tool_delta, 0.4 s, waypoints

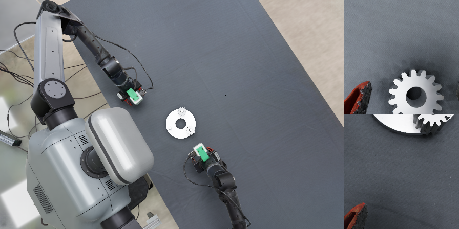R 127 1150 -48, -26 87 42, 84 0 54, 70. L -160 1199 203, 32 87 -38, -76 0 -65, 64. Camera 1231, 0 99 11, 100 0 0

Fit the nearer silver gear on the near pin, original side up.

R500500500500500500501 L492501511500501500499
